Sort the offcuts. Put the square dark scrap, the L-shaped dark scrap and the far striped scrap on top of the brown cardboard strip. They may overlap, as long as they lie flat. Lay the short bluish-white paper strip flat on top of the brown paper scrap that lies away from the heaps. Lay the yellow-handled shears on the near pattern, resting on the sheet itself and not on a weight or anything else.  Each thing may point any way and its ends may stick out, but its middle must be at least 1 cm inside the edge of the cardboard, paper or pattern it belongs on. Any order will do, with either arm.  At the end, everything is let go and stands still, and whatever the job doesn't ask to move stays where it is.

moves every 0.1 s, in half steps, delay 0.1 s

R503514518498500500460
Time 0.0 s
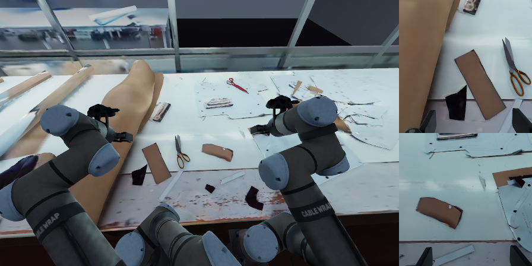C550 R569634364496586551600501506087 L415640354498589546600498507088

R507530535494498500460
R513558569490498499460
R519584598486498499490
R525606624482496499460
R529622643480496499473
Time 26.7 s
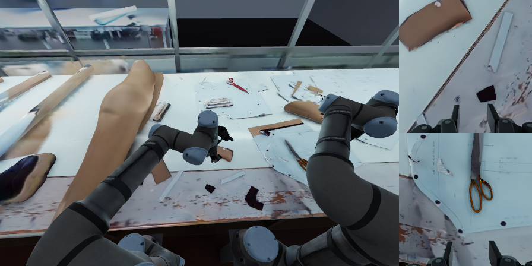C550 R672669368500600499596500527045 L521686359508600506562499421037

R502496500 L684638506491542513500
L672644505493536514500
L662650504495532512500
L628648504495526510500
L598644503498520506500
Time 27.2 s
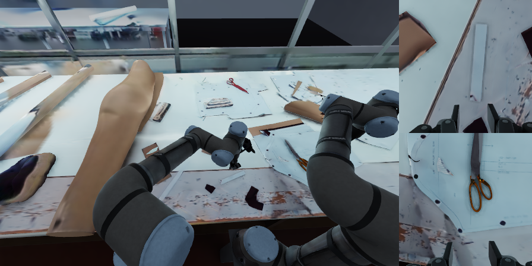C550 R672668368500600500596500527045 L547707360502600501545500411037

L562620501498512504500
L536600501500508502500
L520566499
L508542499
L502524498
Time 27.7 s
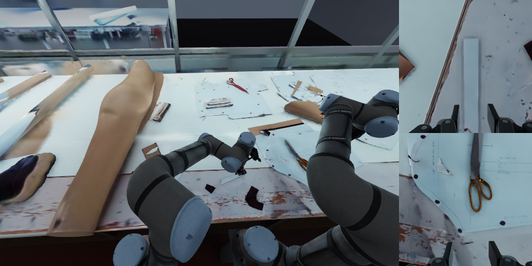C550 R672668368500600500596500527045 L554721360500600500540500409037

L500514498
L500508500
L500506500
L500504500
hold
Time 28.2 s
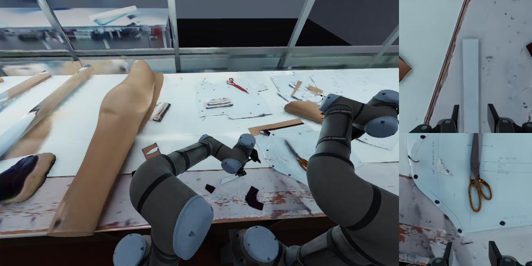C550 R672668368500600500596500527045 L554724360500600500540500408037

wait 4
L498520500
L496542498
L496566498
L496582500
L496578500
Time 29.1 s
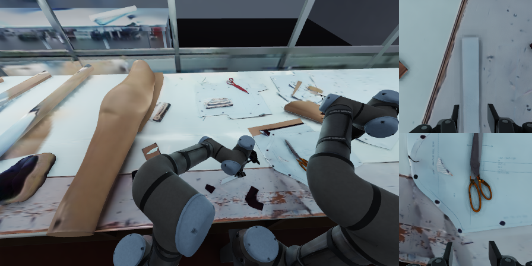C550 R672668368500600500596500527045 L554728360500600500540500408037

L498570500
L498554500
L498542502
L498530502
L498522502
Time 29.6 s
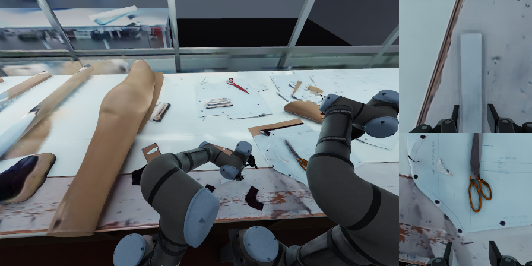C550 R672668368500600500596500527045 L554738359500600500540500408037

L498516502
L500512502
L500510502
L500508502
L500506502
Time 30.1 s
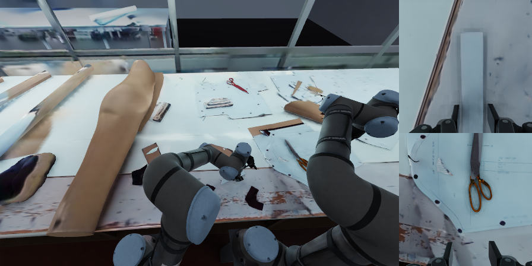C550 R672668368500600500596500527045 L554740359500600500540500408037

L500506500
L498504500
hold
hold
hold
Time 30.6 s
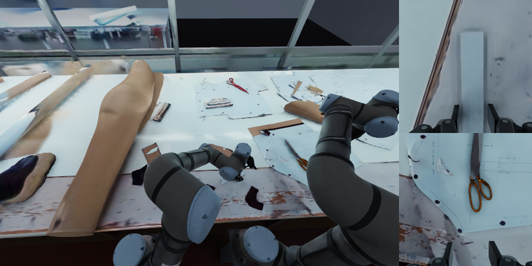C550 R672668368500600500596500527045 L554741359500600500540500408037

hold
L500500502
L500502502
hold
L502504500
hold
hold
hold
hold
hold
hold
L500502500
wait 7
L500500500
L500498500
L500494500
L500496500500498500464
L500496500500498500464
L500478500500498500464
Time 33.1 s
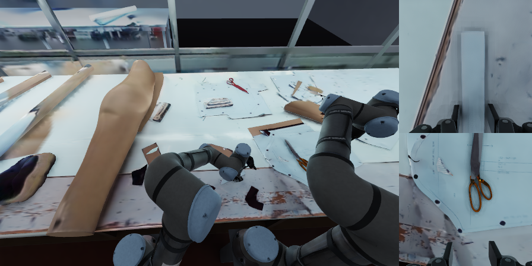C550 R672668368500600500596500527045 L554742360500600500540500408037

L500460500
L495432512500500500473
L490408523500500500475
L485414535500500500475
L481428543500500500475
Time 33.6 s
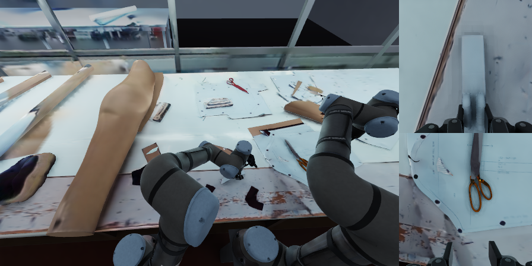C550 R672668368500600500596500527045 L554735360500600500541500409026

L485452535
L488470525
L493482516
L495488510
L498492506
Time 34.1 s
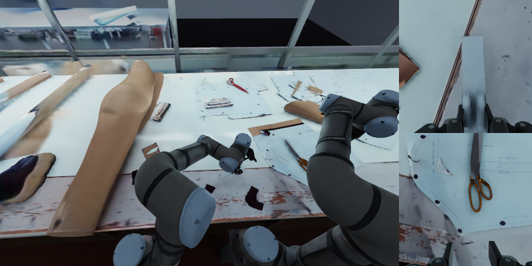C550 R672668368500600500596500527045 L552729365500600500541500409026

L498494504
L500494504
L500496502
hold
hold
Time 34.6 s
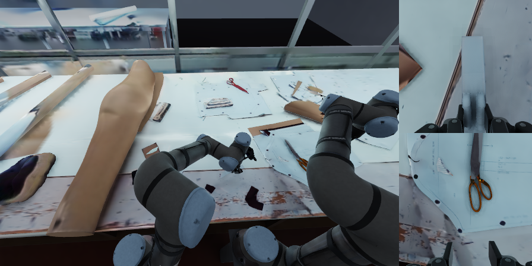C550 R672668368500600500596500527045 L551728365500600500541500409026

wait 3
L488502527500512500490
L476502554500524500490
L456502603500544500490
L439504642500560500490
L425504673500574500490
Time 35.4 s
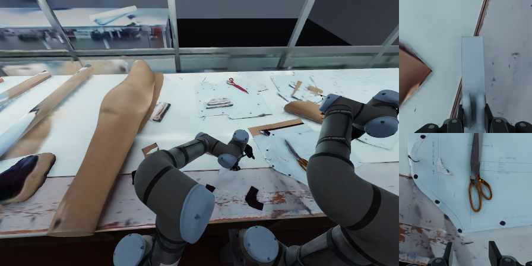C550 R672668368500600500596500527045 L549727371500600500532500405026

L417504692500584500490
L415516692500584500490
L418530688500582500490
L435552648500564500490
L450570609498548502490
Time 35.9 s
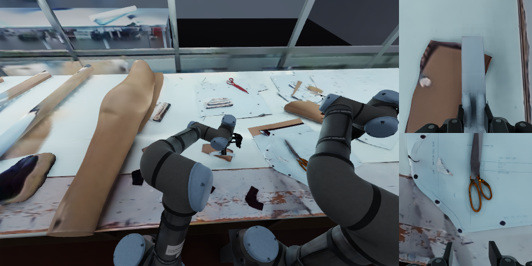C550 R672668368500600500596500527045 L538729399500600500492500400026

L469570566498530502490
L483566537500518500490
L491548519500510500490
L495532508
L496520502
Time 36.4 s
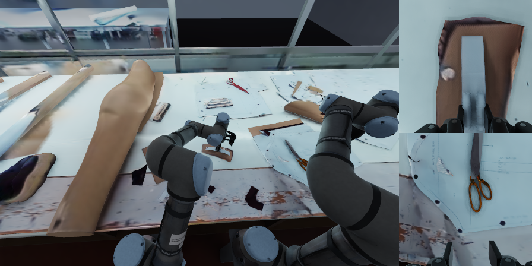C550 R672668368500600500596500527045 L533738410500600500475500403026

L498514500
L498510498
L498508498
L498506498
L498504498
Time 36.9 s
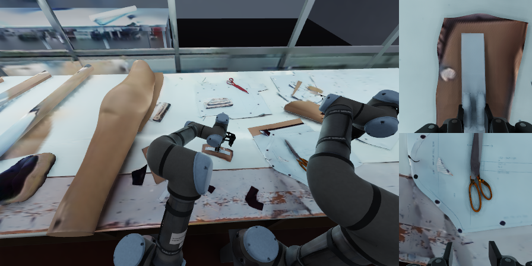C550 R672668368500600500596500527045 L533739410500600500474500403026

hold
hold
hold
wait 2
L502498502500500500514
L502498502500500500514
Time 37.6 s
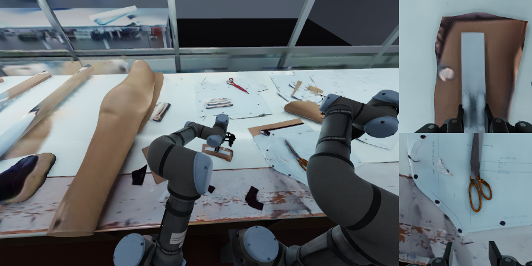C550 R672668368500600500596500527045 L533740409500600500474500403026

L502478500500500500514
L502458500500500500514
L518426477500494500514
L535396457500488500500
L567406413500470500500
